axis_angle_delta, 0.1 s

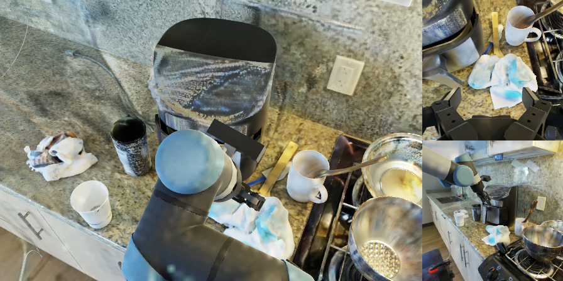R 502 120 266, 48 -2 -88, -14 -99 -5, 85. Camera 149 -7 865, 57 27 -78, 44 -90 0

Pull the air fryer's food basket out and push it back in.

position: 1.4 4.9 -1.5; rotation: -0.15 -0.65 0.74 10.3
